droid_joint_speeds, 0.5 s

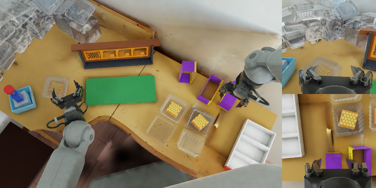R joints 65 40 -150 98 7 13 -30, 381 -424 89, 0 -1 -100, 75 66 0, 69. L joints 49 -67 5 -83 -37 10 -41, 623 210 71, 91 18 -38, 19 -98 -1, 87. Camera 115 8 1083, 36 -9 -93, -25 -97 0

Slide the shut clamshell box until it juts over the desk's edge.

[0.00, 0.00, 0.00, 0.00, 0.00, 0.00, 0.00, 0.23, -0.15, 0.68, -0.01, -0.13, -0.33, 0.52, 1.02, 0.00]
